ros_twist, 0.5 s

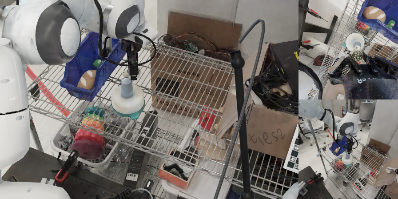R 670 103 173, 0 0 -100, 84 54 0, 47. Camera -176 -396 1079, 61 32 -73, 45 -89 -1

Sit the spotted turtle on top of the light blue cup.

twist: {linear: {x: -0.014, y: 0.048, z: -0.028}, angular: {x: 0.00, y: 0.00, z: 0.00}}
gripper: {position: 0.006}
